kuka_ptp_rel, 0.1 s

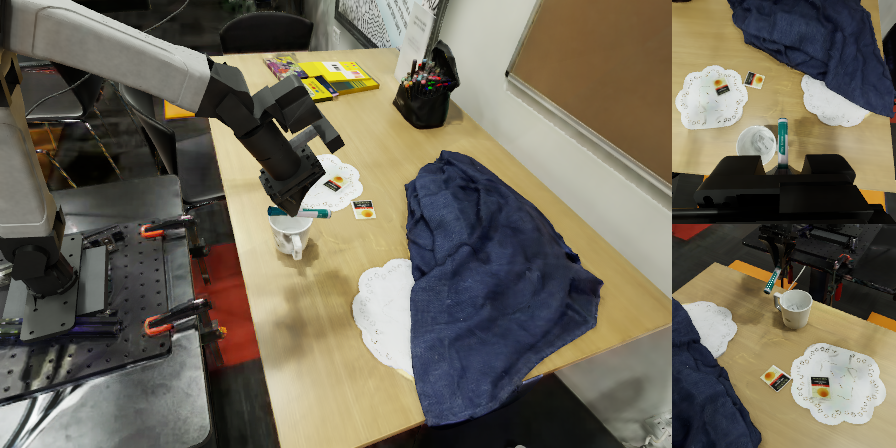R joints -2 102 73 -32 -3 -5, 400 -11 178, 50 3 -87, 6 -100 0, 13. Camera 264 -476 650, 31 62 -72, 93 -37 9

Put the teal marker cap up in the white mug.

PTP_REL {A1 1.66, A2 1.59, A3 3.07, A4 -3.63, A5 0.33, A6 1.56}
GRIP(0.0)
